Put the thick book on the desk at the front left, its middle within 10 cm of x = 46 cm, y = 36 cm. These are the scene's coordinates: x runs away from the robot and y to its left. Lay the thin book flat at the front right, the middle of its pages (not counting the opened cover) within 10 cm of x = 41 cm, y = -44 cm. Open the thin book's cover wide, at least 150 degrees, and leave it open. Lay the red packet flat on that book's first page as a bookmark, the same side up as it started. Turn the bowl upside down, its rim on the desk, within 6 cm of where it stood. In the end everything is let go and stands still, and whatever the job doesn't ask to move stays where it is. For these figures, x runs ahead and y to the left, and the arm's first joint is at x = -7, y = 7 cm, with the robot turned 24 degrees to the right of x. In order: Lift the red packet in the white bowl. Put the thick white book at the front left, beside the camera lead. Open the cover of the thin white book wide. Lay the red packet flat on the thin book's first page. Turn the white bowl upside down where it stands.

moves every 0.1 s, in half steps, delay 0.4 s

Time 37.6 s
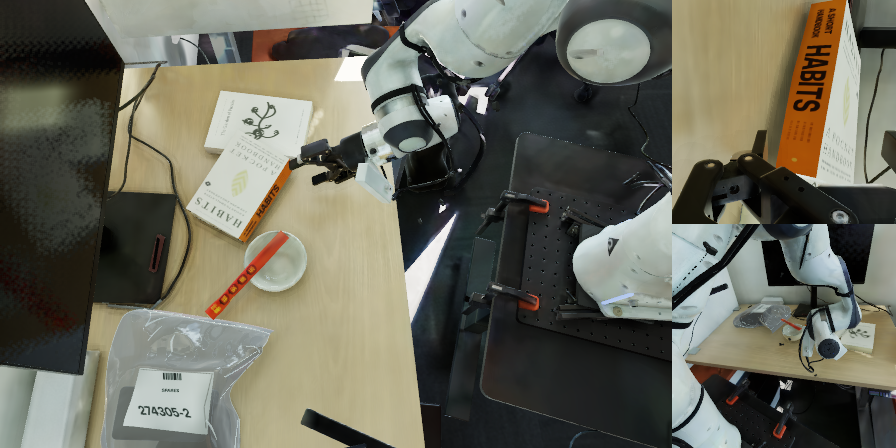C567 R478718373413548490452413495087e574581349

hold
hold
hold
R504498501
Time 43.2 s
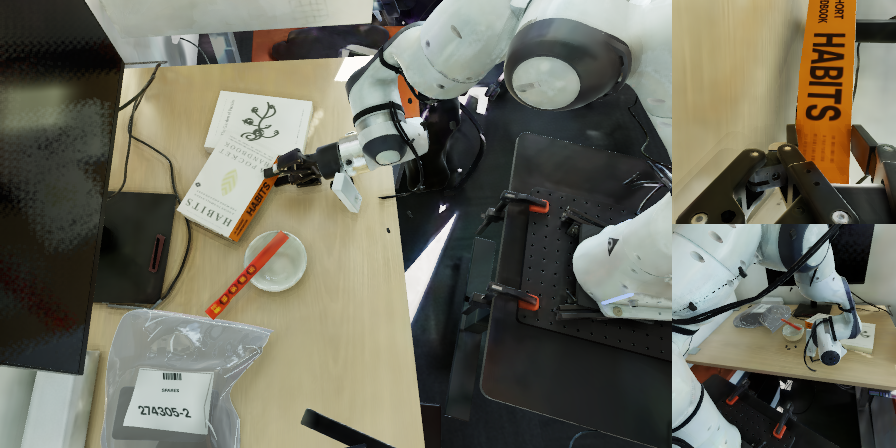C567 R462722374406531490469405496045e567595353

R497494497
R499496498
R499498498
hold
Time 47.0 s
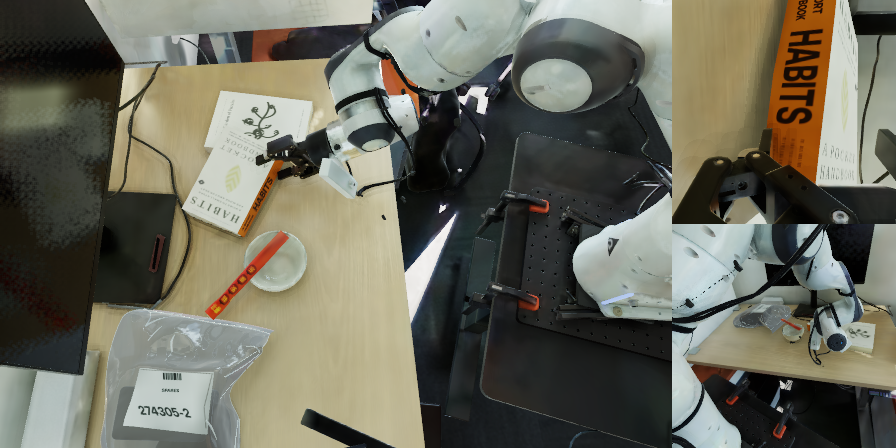C567 R459720378412547490453412494080e566592349

R485538508501500498506
R489540507
R492538506
R494536506
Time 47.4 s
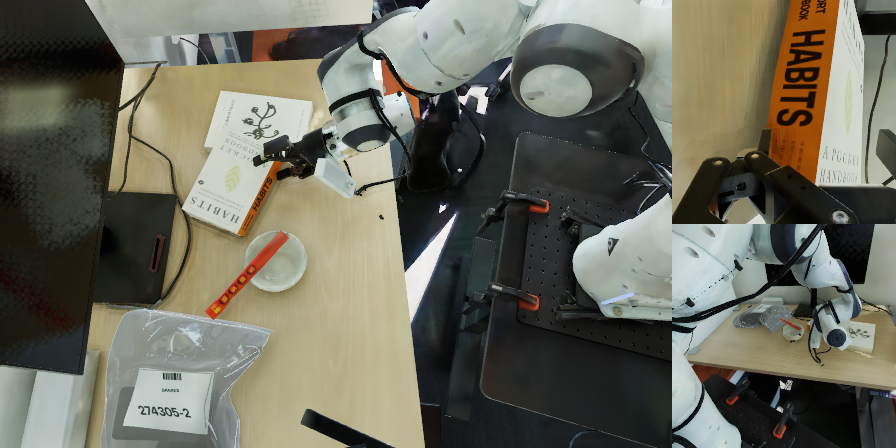C567 R458720378413548490453412494088e566592349

R494536506
R494532506
R494524505
R498514501
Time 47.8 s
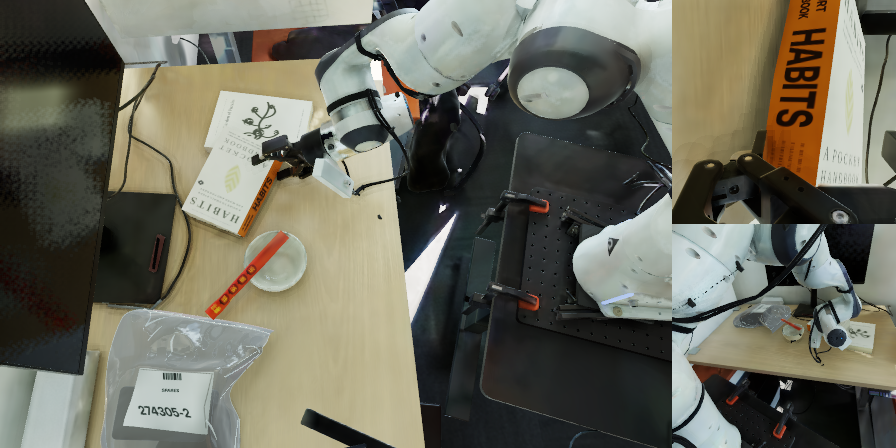C567 R458721378413548490452412494088e565594349

hold
R502496499
R503494497
R505494497
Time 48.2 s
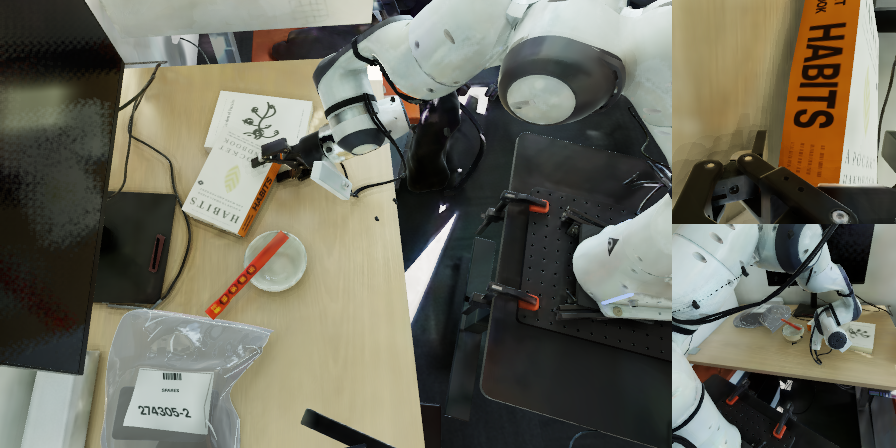C567 R457726379413549490452413494088e564597349

R505494497
R505494497
R505494497
R505494497
R505494497
R505494497
R505494497
R505496497
R502498499
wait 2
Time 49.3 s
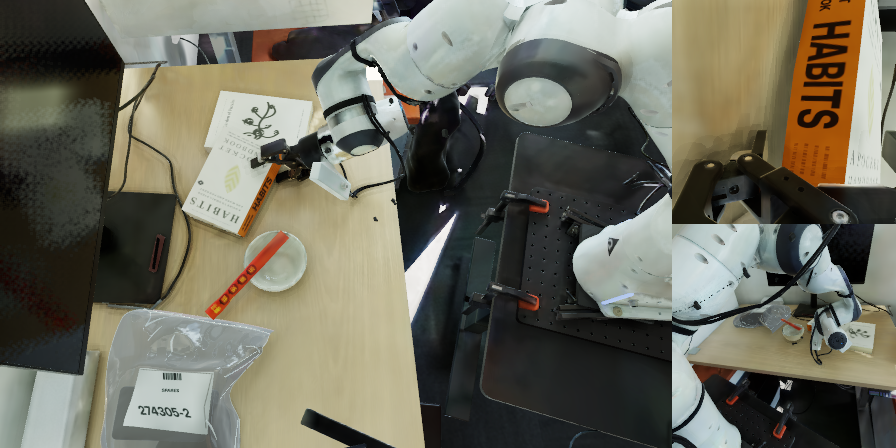C567 R457725379413549490452413494088e564597349

hold
hold
R496502501
R492504500
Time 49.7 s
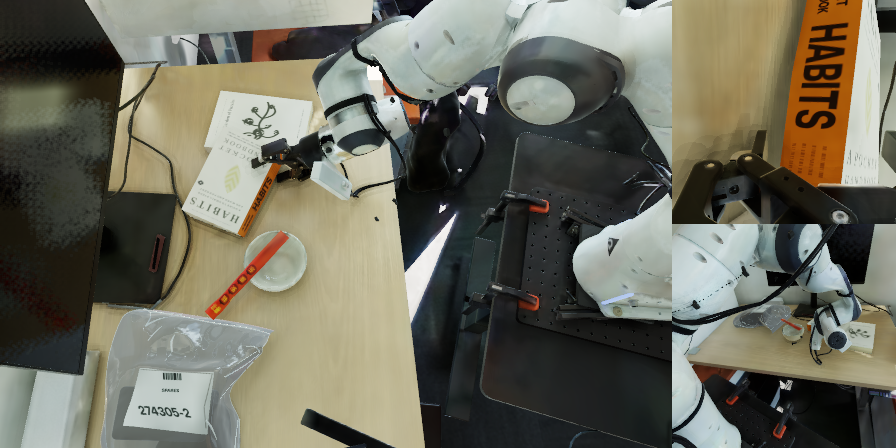C567 R457725378413549490452413494088e564597349

R485504500
R482504499
R475504499
R471504500
R469506499
R468508501
R468512501
R468514503
R472516504
R474514503
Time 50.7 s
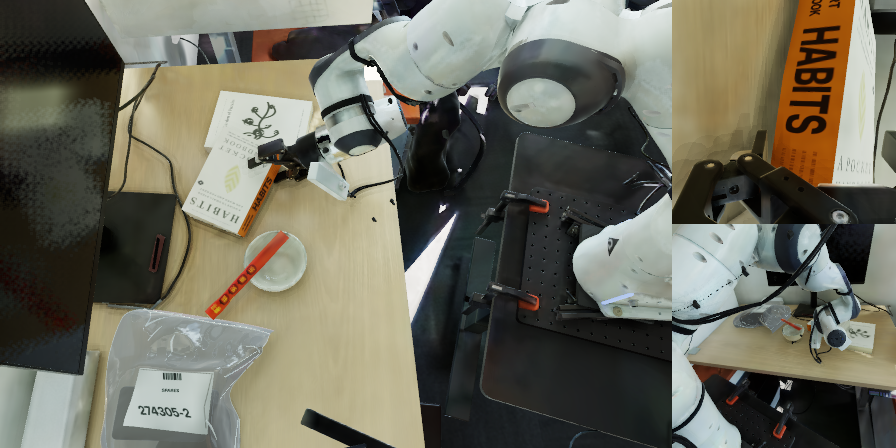C567 R454724377413549490452413494088e564597348

R474504503499502502491
R476494503499502502491
R482488503499502510484
R486480504496502520491
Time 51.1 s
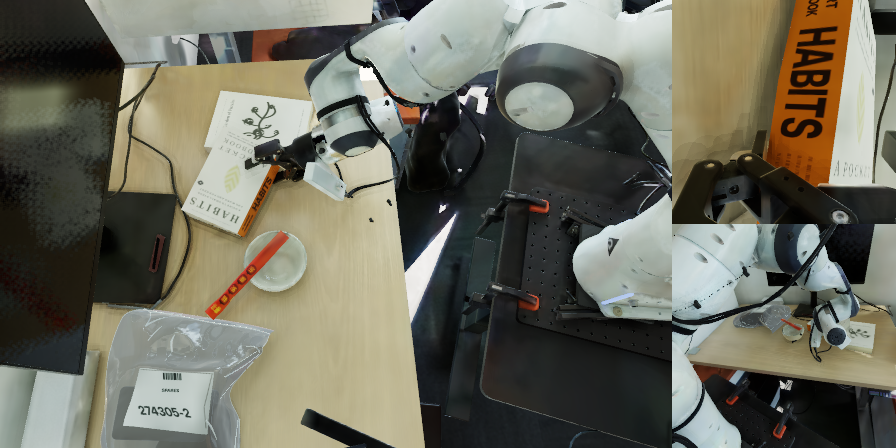C567 R453724377414549490451413493087e563597348

R493476504496502528483
R500470506495502536491
R507468511497502539484
R509466513498504541491
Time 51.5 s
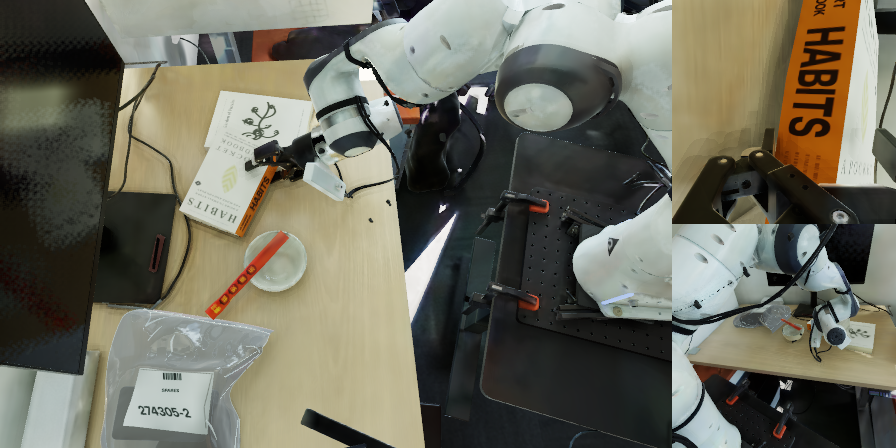C567 R454724377413548489452412494068e563597349

R504472514501504532460
R497476511501504523460
R490480512504504516460
R486480510502506513460
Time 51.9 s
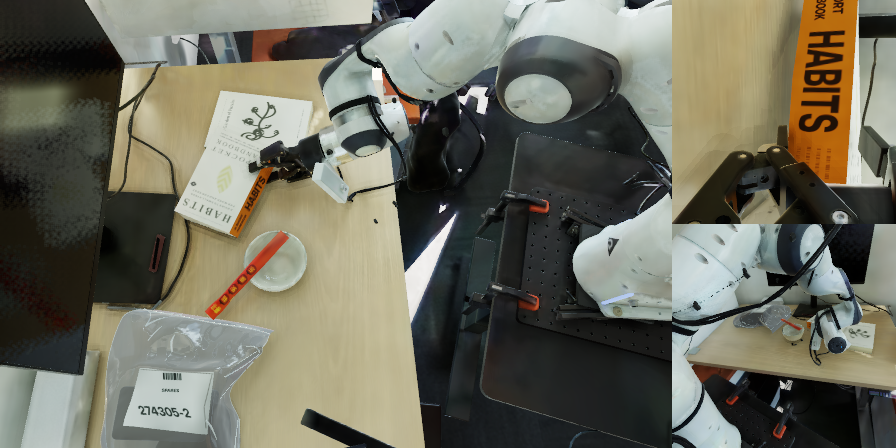C567 R456722377408536487464407497049e565598351

R484480510502506513460
R484480510502506513490
R487482509503504511490
R489486507502502509490
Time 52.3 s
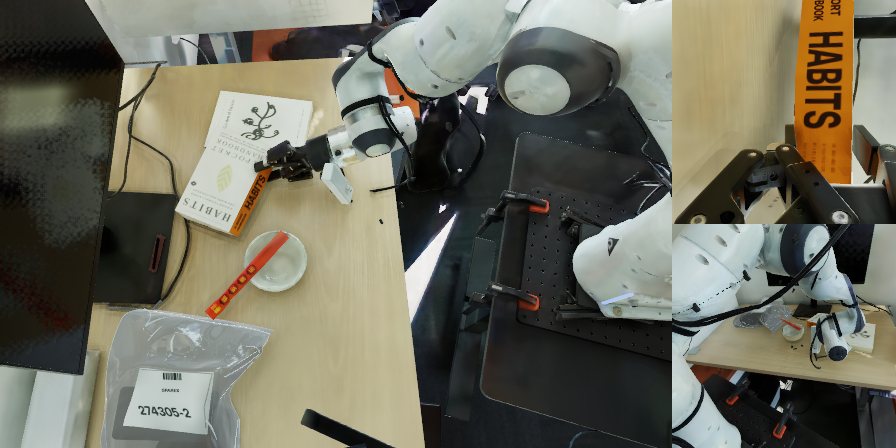C567 R457722377406533487467406497048e566598353

R494492505
R495498503
hold
hold
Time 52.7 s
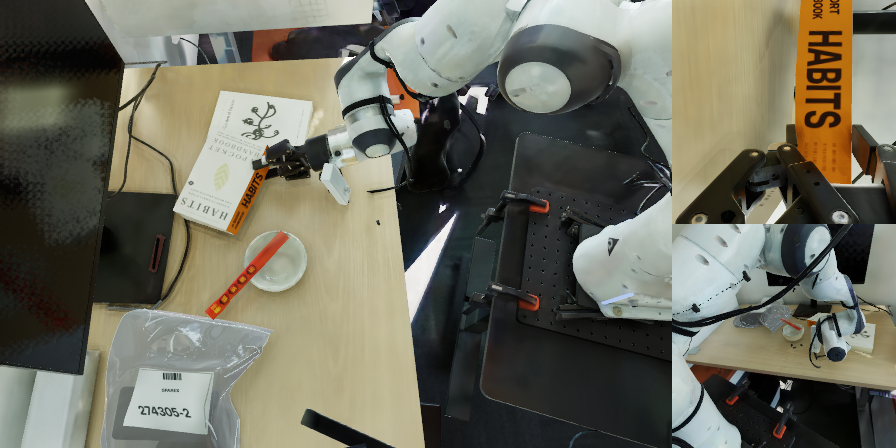C567 R456719378405528489472404497045e566598354

hold
hold
hold
hold
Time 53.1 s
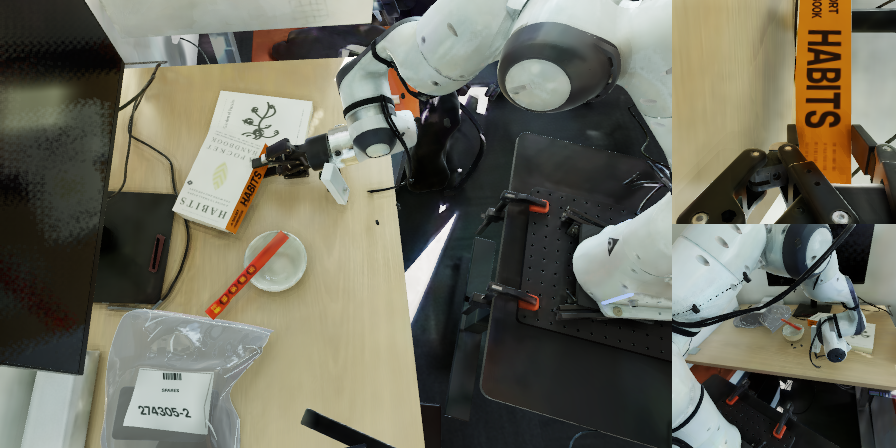C567 R456719378404527489473404497045e566598354

hold
R496492501
R498482501
R498474499
R499466498499500502490
R501458496
R503454497
R506460495
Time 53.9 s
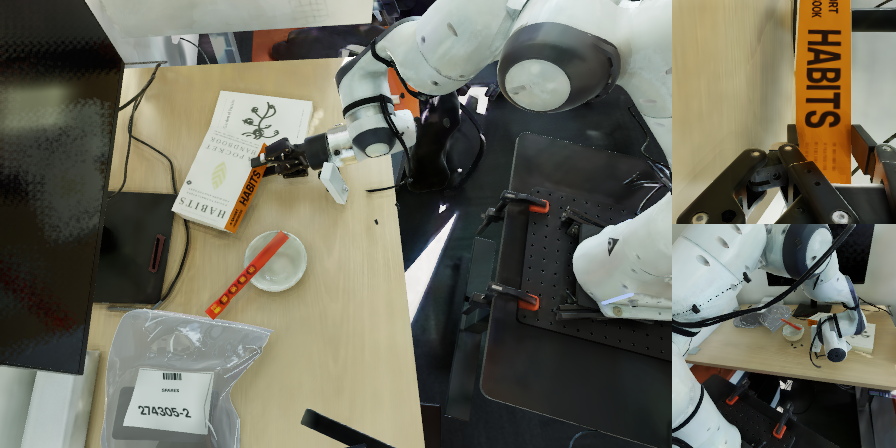C567 R455718379404527489473404496044e566598354

R508468494
R511472493
R511474493
R511474493
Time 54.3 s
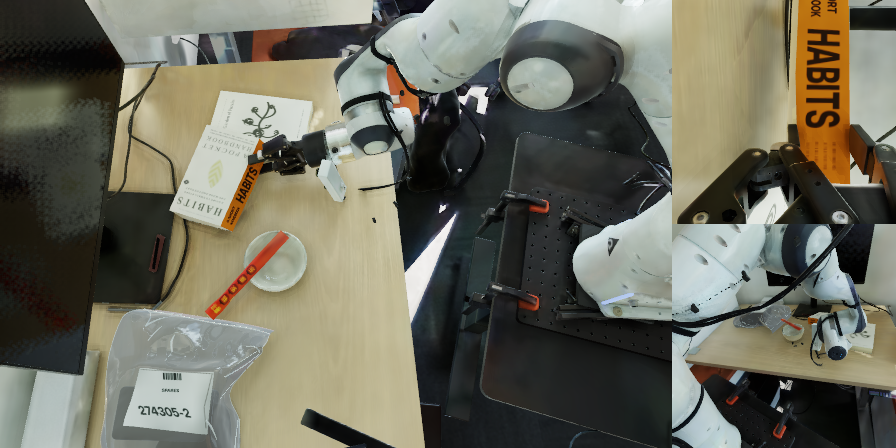C567 R454716379404526490475403496043e567597354

R511474493
R511474493
R508478494
R507486498
R504496499
hold
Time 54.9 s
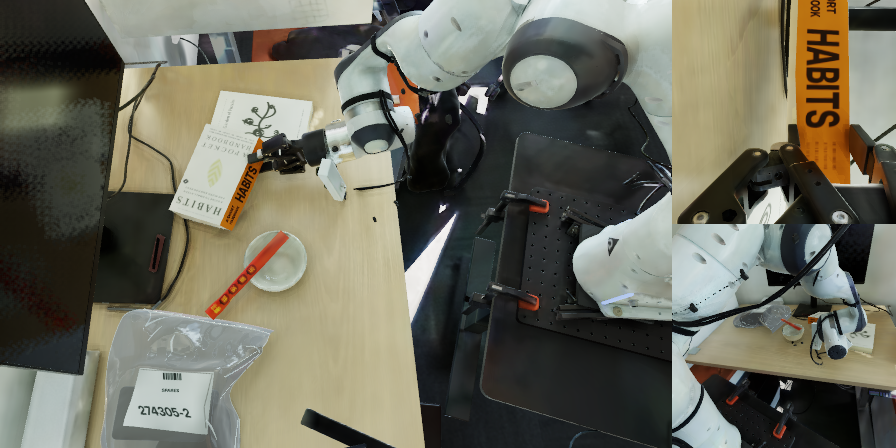C567 R454714379404526489475403496043e567596354

R499508502
R498508501
R495506503
R496504501
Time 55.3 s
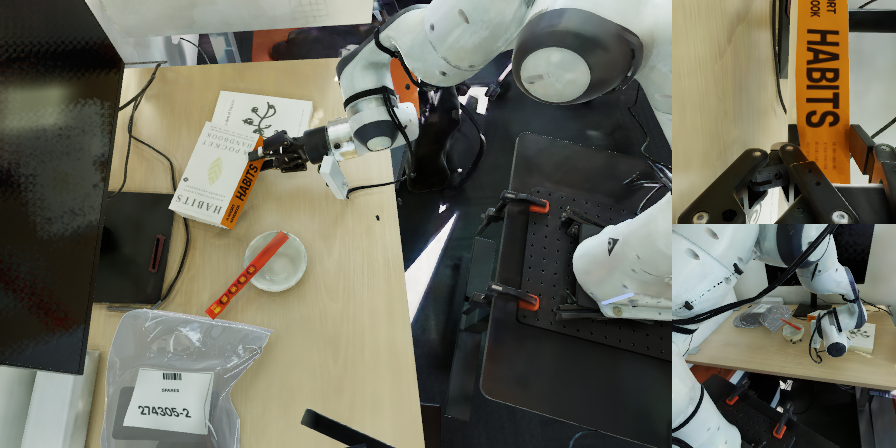C567 R455711378404526489474404496043e568593353

R496504501
R504508507499504502490
R512510514499508502490
R521514521499512502490
R528514525499516502490
R530512524501516502490
R531510522505516504490
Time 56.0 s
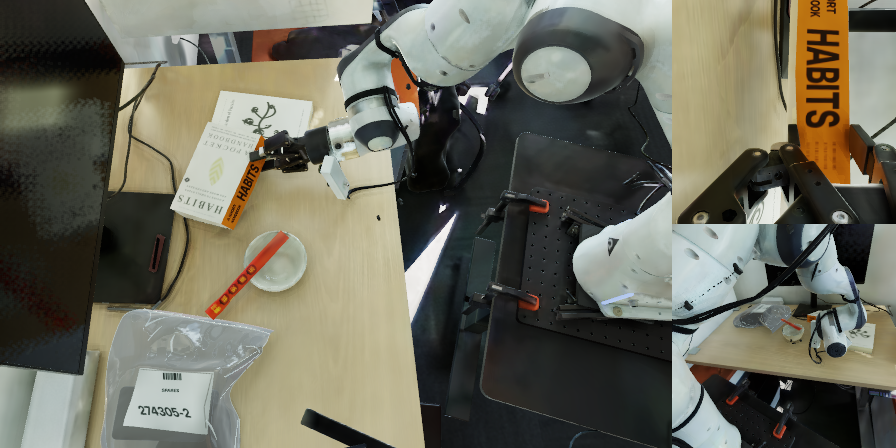C567 R456712378404527490474404497043e568593353

R526510516507512504490
R526514516506512502490
R524522516506508502490
R523530515506508500490
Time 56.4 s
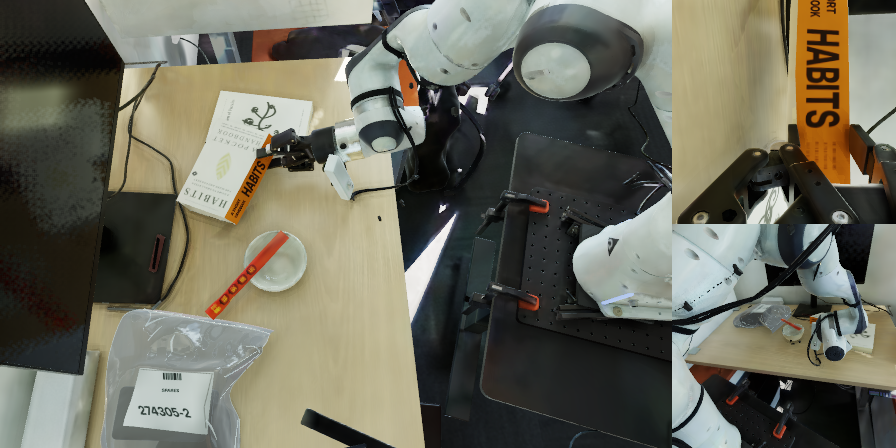C567 R459714382404527496473404501043e569593354

R523530515506506500490
R521528515504506499490
R520528517504506499514
R520528517504506499508
